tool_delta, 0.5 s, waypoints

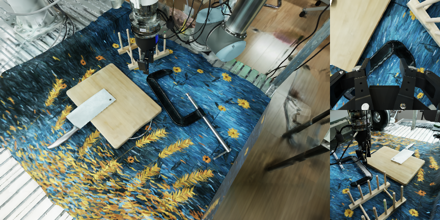R -45 539 494, 1 100 -1, 25 1 97, 57. Camera 655, 3 87 49, 100 -3 0

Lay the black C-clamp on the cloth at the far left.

R390398553500500582499
